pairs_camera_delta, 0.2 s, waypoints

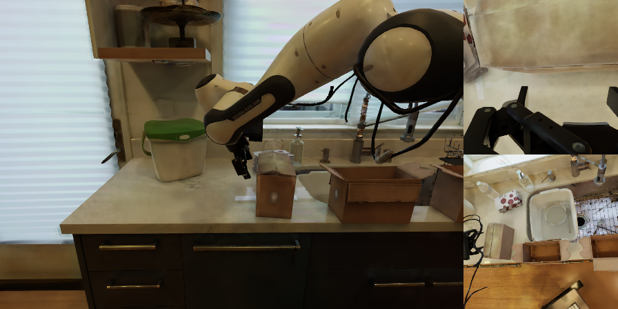R 60 48 868, 38 71 59, -12 67 -73, 88. Camera 434, 0 -95 -30

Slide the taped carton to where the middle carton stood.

position x=+9 y=-77 z=-25 rotation rx=-6.6 ry=-0.7 rz=+1.7
